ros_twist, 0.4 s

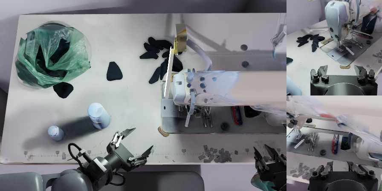R 286 -359 91, 74 12 -67, 19 -98 3, 34. L 318 -16 98, 59 -58 -56, -71 -70 -3, 72. Camera 110 -16 1091, 32 0 -95, -1 -100 0

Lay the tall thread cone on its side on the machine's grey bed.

right_twist: {linear: {x: 0.000, y: 0.000, z: 0.000}, angular: {x: 0.00, y: 0.00, z: 0.00}}
right_gripper: {position: 0.035}
left_twist: {linear: {x: 0.001, y: 0.114, z: 0.017}, angular: {x: -0.08, y: -0.05, z: 0.10}}
left_gripper: {position: 0.073}
